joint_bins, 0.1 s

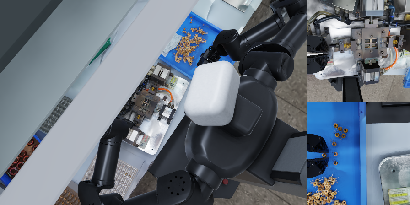R joints 42 -78 11 -136 13 45 35, 196 -349 20, 12 4 -99, 99 -2 12, 9. L joints -51 46 -64 -121 -2 74 -88, 314 126 165, -34 -30 -89, -93 -3 36, 0. Camera 137 210 1288, 13 -19 -97, -83 -55 0

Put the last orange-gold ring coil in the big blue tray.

126 128 129 128 129 129 130 65 126 126 125 131 129 128 128 0
